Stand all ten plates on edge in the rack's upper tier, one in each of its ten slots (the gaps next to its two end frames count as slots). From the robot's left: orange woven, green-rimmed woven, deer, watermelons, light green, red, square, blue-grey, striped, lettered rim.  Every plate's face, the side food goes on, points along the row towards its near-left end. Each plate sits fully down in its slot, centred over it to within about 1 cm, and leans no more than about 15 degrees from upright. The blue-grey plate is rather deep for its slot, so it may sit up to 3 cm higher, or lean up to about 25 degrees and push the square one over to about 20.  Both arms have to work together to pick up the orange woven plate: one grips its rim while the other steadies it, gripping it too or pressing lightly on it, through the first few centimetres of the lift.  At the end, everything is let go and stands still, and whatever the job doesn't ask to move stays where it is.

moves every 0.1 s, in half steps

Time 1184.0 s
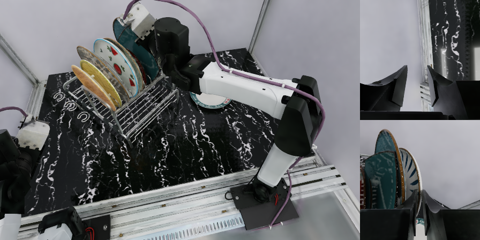C555 R478587394459499591576445534005 L381630307444554562574567508036

R502500482505494513496
R502504482505494513496
R502508482503494513496
R499508484502494511496
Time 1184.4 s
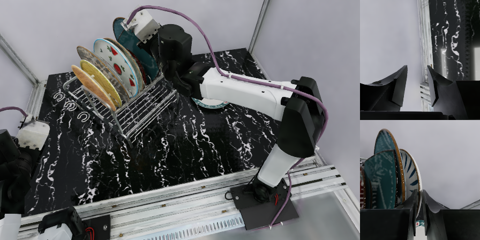C555 R479587393459494591579447532006 L381630307444554562574567508036

R499512484502494511496
R499516484500494510496
R499520484500494508495
R499524485499494506495
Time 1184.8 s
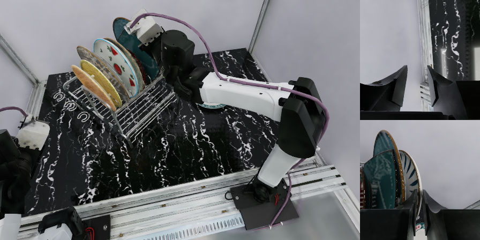C555 R480588393460489591581449529006 L381630307444554562574567508036

R499528485497494505495
R499530485495494503495
R498536487493494503495
R500540488492494500495
